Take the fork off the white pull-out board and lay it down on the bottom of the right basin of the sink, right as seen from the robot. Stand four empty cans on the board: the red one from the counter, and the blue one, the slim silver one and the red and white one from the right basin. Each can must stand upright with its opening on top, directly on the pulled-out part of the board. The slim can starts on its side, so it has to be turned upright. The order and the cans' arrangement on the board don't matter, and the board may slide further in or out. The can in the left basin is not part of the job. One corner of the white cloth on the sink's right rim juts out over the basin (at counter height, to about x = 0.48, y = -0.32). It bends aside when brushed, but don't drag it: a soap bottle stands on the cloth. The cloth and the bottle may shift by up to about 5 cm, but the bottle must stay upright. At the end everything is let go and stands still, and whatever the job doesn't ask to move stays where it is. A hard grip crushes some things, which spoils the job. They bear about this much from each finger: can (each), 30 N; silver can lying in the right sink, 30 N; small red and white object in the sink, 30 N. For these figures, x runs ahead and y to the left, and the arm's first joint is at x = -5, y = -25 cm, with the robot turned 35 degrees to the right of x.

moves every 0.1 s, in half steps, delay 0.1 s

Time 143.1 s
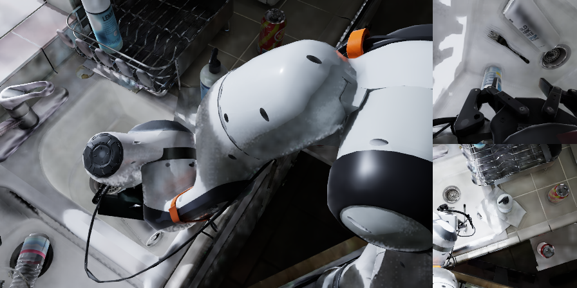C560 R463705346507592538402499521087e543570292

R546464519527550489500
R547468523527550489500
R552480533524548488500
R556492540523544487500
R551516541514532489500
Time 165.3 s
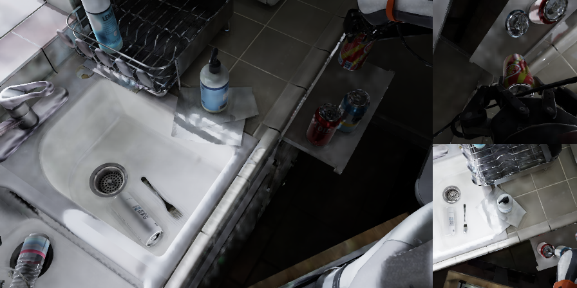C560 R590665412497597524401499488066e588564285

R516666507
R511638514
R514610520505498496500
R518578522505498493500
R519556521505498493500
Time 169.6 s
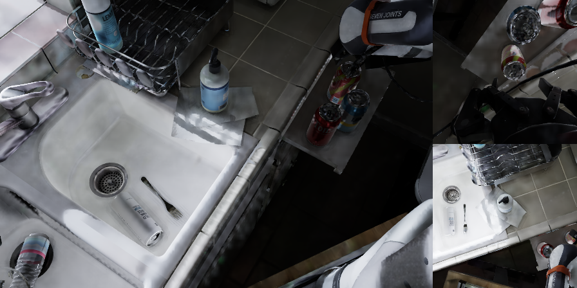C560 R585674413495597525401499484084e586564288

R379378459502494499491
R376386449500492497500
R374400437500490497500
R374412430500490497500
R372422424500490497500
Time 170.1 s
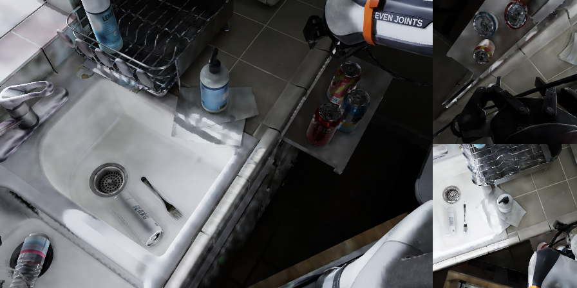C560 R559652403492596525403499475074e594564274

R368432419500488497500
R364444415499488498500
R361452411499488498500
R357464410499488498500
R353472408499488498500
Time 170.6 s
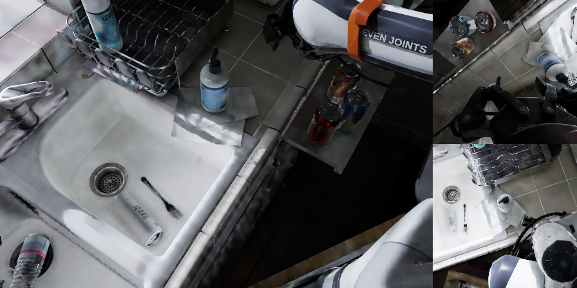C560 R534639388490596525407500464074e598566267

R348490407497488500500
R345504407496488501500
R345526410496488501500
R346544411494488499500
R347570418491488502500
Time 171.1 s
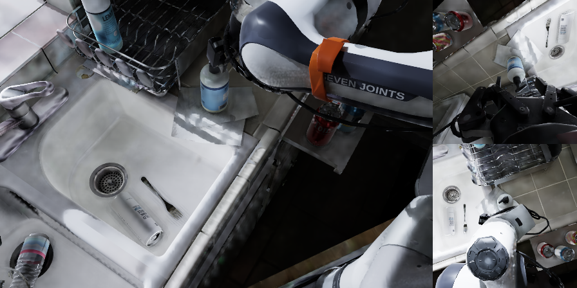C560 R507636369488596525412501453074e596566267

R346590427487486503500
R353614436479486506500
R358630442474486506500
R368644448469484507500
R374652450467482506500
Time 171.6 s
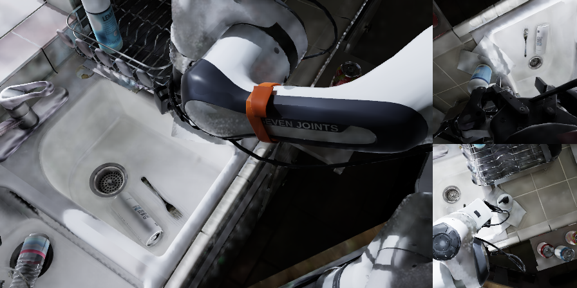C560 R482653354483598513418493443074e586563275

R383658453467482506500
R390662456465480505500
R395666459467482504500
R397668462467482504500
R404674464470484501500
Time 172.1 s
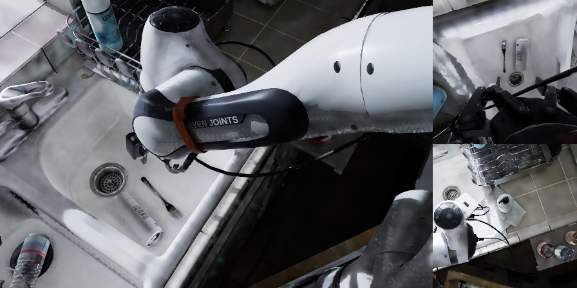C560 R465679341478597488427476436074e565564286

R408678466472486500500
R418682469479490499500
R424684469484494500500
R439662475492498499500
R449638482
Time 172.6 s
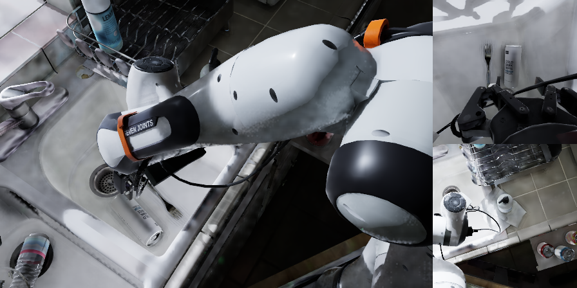C560 R454707332479594471433465435074e543571294

R465592495
R475554505
R483530511
R486518511
R489518509
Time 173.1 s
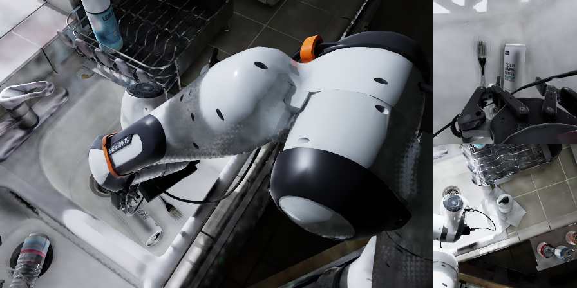C560 R451716330480593471433465434074e533576297

R492520509
R495522507
R497520505
R495514504
R497506503
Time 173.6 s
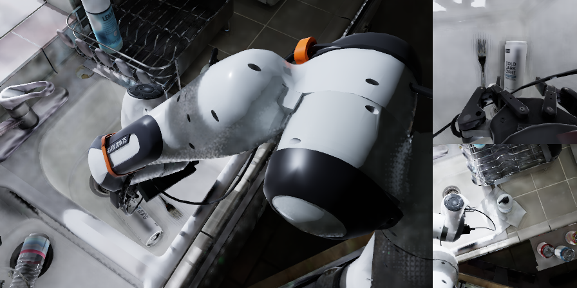C560 R450719331480594471432465436074e532577298

hold
R499496498
R500494497
R502496496
R502496496
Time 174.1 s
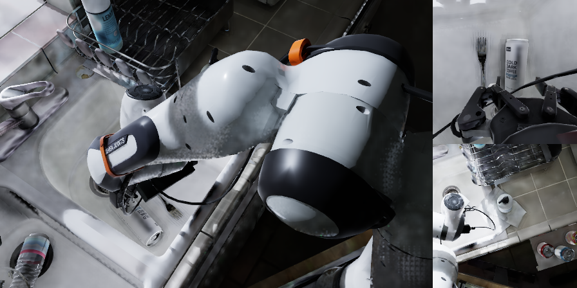C560 R449719332479594471432465436074e530578298

R503496497
R503496497
R503496497
R503496497
R495518494
R487540487
R480564485
R475586485
R476590489
R475586492
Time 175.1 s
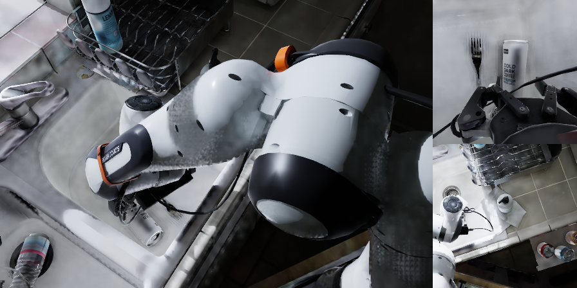C560 R447727328479593471432465436074e527581299

R479570496
R482556499
R485536504
R488522507
R489514509
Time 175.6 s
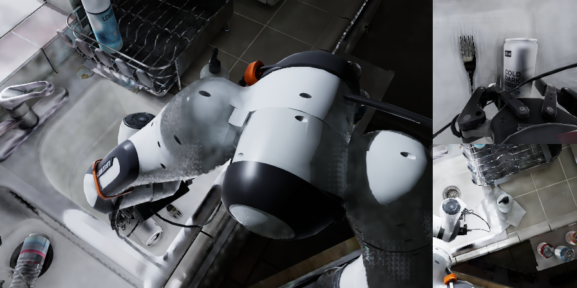C560 R446735326480594471432466436074e521586300

R492510509
R493510508500502500481
R495510507500502500481
R495510504500500500484
R496506501500500500494
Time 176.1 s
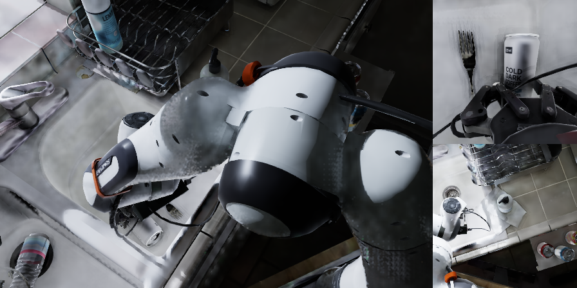C560 R445736327479594471431465436056e521587301

R499504498
R502504499
R509492498
R517478499
R520452502
R521424506
R523398510
R529378507
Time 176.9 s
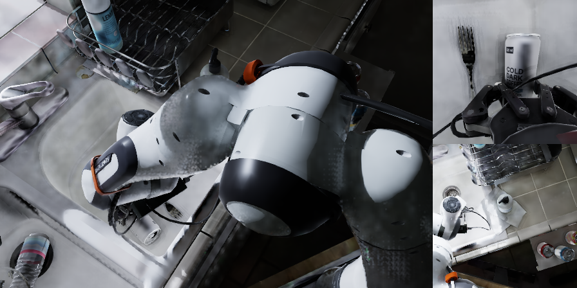C560 R443732329478593472432465436056e522586301

R531398500
R532426492498500494500
R534456485499500493500
R533476484498500491500
R531484485498500491500
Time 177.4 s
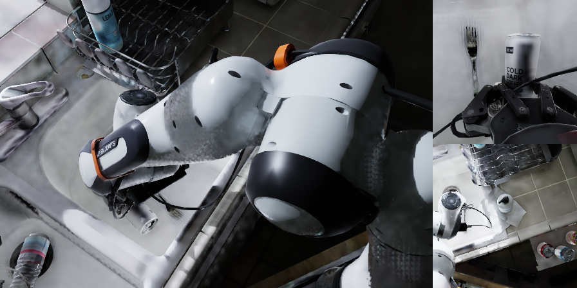C560 R444721331476593472433463436056e528580299

R527482489499500493500
R521480491
R514480491
R508486494
R503494497
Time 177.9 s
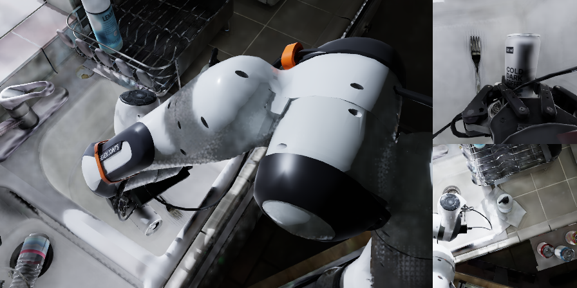C560 R447719329479594471432465436056e530579298

hold
R500506503
R497506503
R495506504
R495506504
R495506504
R495506504
R495506504
R495504504
R495504504
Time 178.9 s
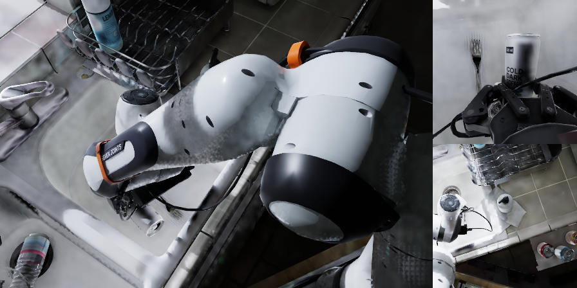C560 R448719329480594471431465436056e531578297

R494502505
R494502505
R495502504
hold
hold
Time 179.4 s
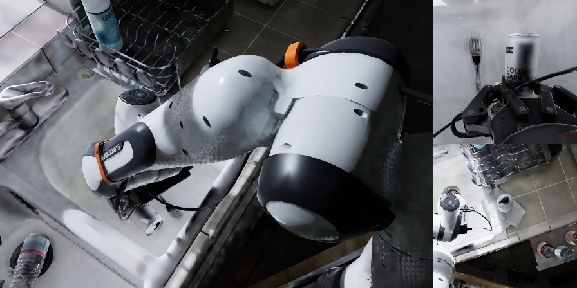C560 R447719329480594471431466436056e530578297

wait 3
R505468496
R508438494500502500500
R528392490500508500500
R550352485497516500500
R587332486497528500500
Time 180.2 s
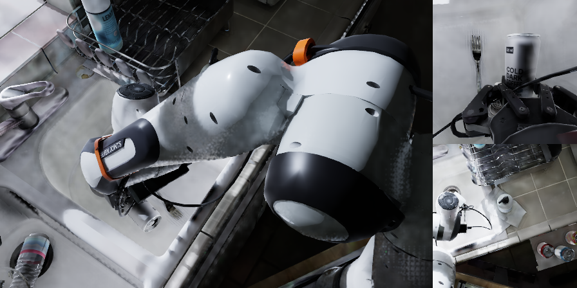C560 R447711331479594473430466437056e537574295

R618330487496538498500
R649346493491552495500
R665364498487562493500
R676386507478568489500
R681400513474570487500
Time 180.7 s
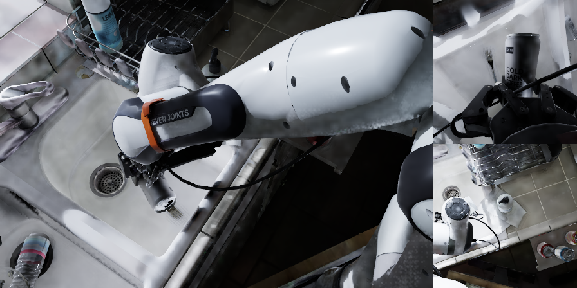C560 R467685337474594477414467462056e563564288

R681416521466570486500
R678426526462570487500
R673438530457570491500
R669446533454570494500
R665452536452570498500
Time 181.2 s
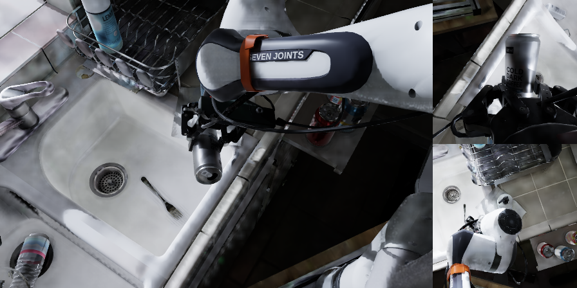C560 R500671347469590468405470510056e584563281

R662456538452570501500
R658460542451568506500
R651460547452568511500
R645460552453568518500
R639460560454570522500
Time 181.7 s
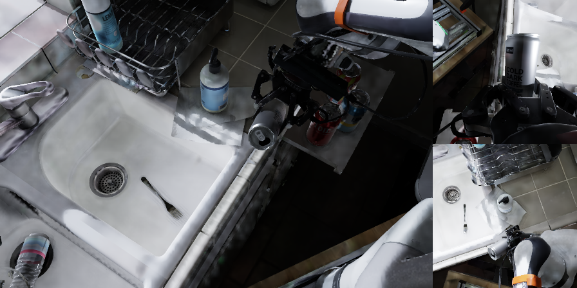C560 R533666357450578462420477556056e592564278

R637466567455570526500
R636470575454568529500
R635478584457566532500
R635482591461566534500
R637492600468564536500
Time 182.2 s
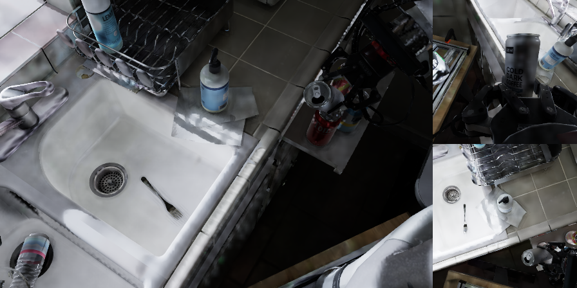C560 R561659369421556474459483589056e590565287

R641500607473562537500
R643512613477562539500
R644526620480560539500
R640542626484558541500
R637550631488558543500
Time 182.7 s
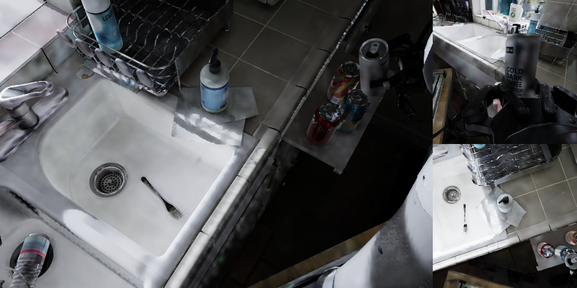C560 R588657388405531508505491599056e583573314

R621562634494556543500
R605566636498556545500
R576578639500550541500
R553588642503544539500
R538596642505534532500
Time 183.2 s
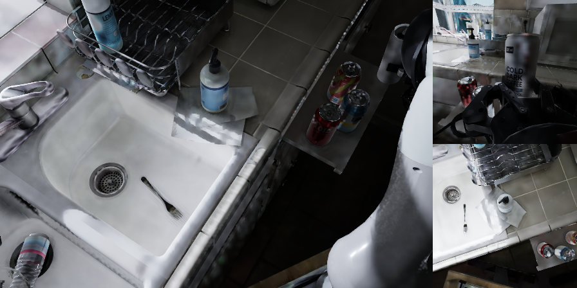C560 R608671411410507543543496590056e592592337

R530604643503526526500
R525600624501516517500
R524592606499510511500
R519574572499504508500
R518562547
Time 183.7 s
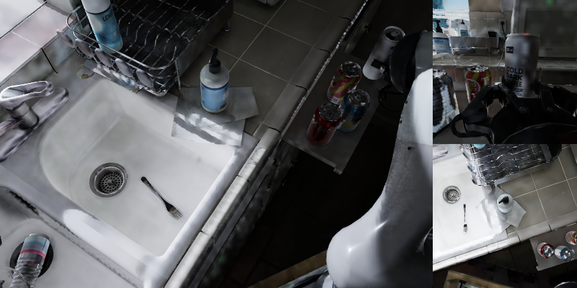C560 R611691430415497553553499585056e598610347

R514544530
R513534523
R511520520
R508514519
R507514518
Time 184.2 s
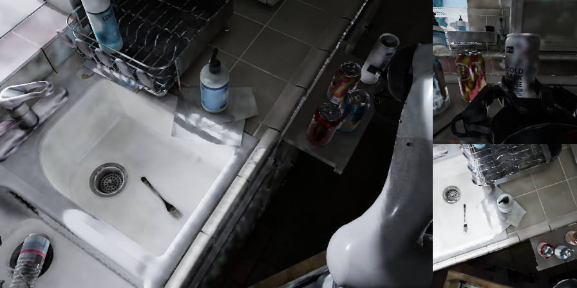C560 R612697432415496553553499585056e601617349

R505514516
R504514515
R504514515
R504514515
R503514513
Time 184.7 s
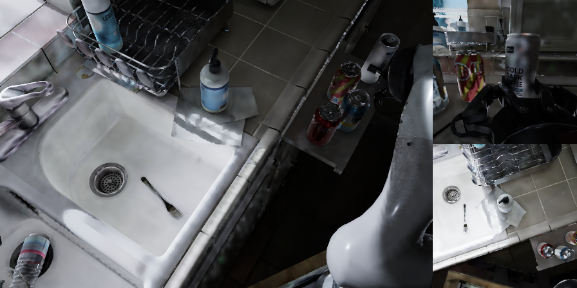C560 R612697433415495553553499585056e602618350

R502514509497504500523
R502512506497502497523
R500510503497502497521
R497492503500500500511
R497482503
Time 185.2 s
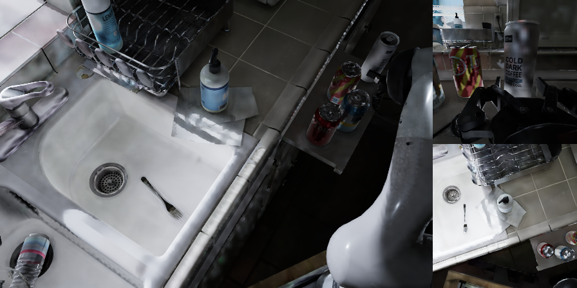C560 R613701434416497554554501584079e602620350

R497478503
R497480500
R499482498
R499486496
R499490496
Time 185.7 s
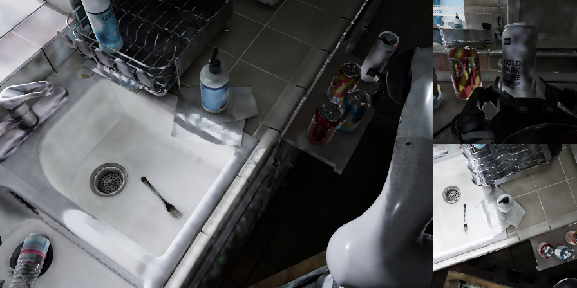C560 R613699435416496554554500584079e602620350

R499494493
R499498493
R498500494
R498500494
R497500497
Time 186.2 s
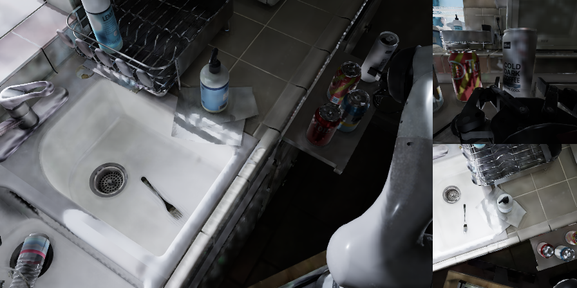C560 R613699434416496555555500584079e602619350

hold
hold
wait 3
R521502485
R545502469
R569498455
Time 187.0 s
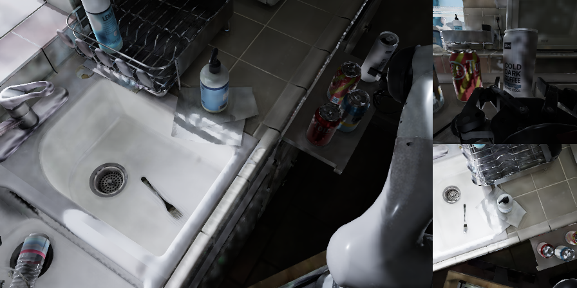C560 R614698433416497555555500584079e603618349

R586494444
R579468449503498500508
R566444457503496500508
R540436476503494500506
R520432489
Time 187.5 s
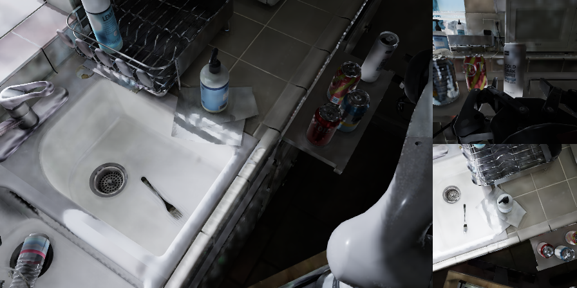C560 R628692424417496556556500583087e608617346

R504454499
R498476501
R499494498
R497504497
R497506497
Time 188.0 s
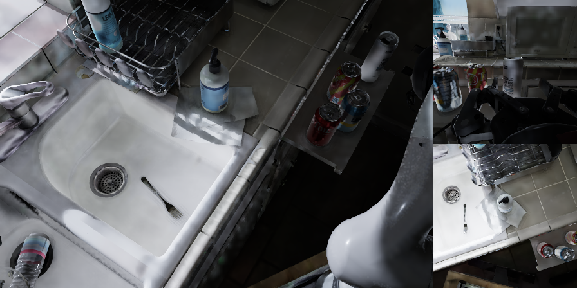C560 R629685424416496555555500584087e609613344

R497506497
R499506498
R500504500
hold
hold
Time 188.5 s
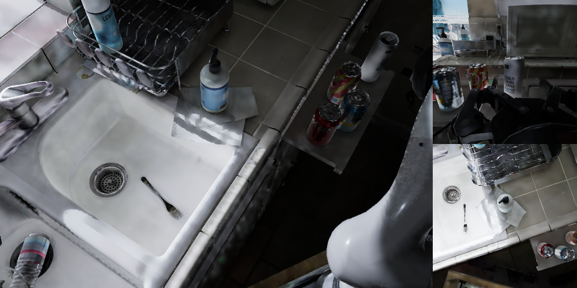C560 R628686424416496554554500584087e609613344

R503502500
R504502502
hold
hold
hold
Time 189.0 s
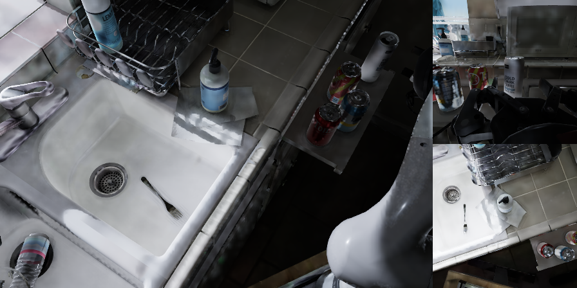C560 R628686424416495554554500584087e609613344

hold
hold
R500504500
R500504500
R502504499
hold
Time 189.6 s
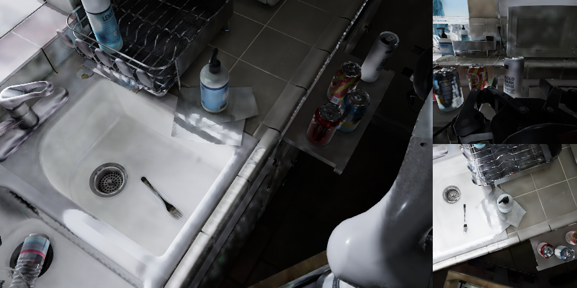C560 R628686424416495554554500584087e609613344

hold
hold
hold
hold
hold
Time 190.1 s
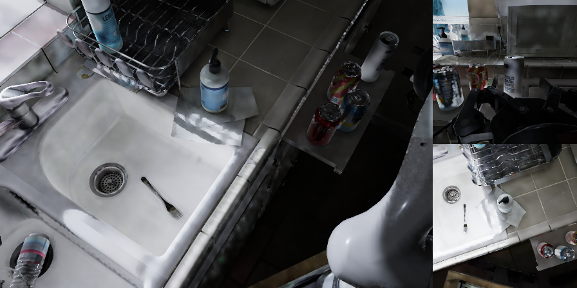C560 R628686424416496554554500584087e609613344

hold
hold
hold
hold
hold
